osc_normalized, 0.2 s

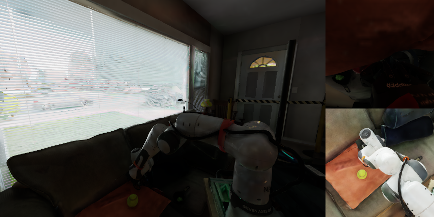R 527 -432 44, -13 -14 -98, 75 -66 -1, 21. Camera 245 458 833, 15 -97 -17, -99 -15 -1

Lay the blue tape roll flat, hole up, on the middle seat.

[-0.013, 0.021, 0.086, 0.000, 0.000, 0.000, 0.99]
